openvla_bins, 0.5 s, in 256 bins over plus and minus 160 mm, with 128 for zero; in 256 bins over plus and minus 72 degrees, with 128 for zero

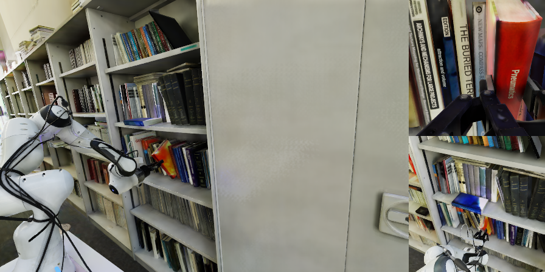R -290 170 1313, 55 -33 77, 76 -18 -62, 33. Camera 611, -8 -97 -21

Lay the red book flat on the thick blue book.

91 113 85 127 129 129 1
